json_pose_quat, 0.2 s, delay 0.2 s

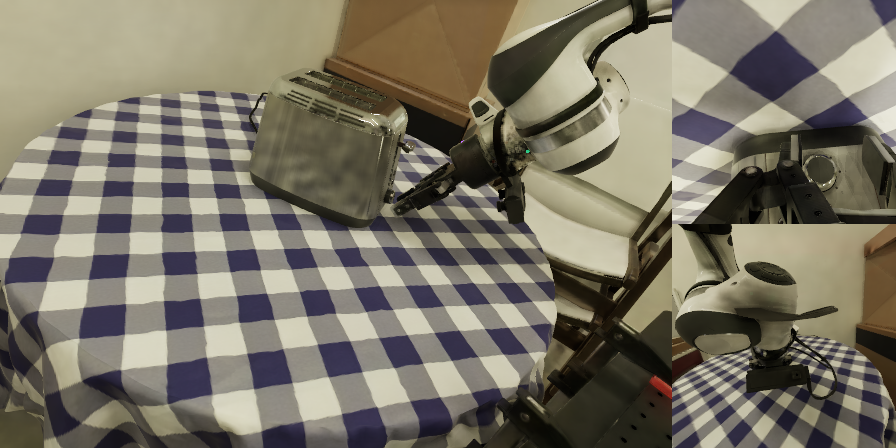R 553 -124 45, 46 38 -81, -50 86 12, 46. Camera 182 413 397, 57 -61 -55, -60 -77 23
{"arm": {"position": [0.553, -0.124, 0.045], "rotation": [0.280, -0.227, 0.923, 0.136], "gripper": 0.046}}

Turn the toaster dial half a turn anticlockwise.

{"arm": {"position": [0.558, -0.131, 0.051], "rotation": [0.227, -0.133, 0.914, 0.309]}}
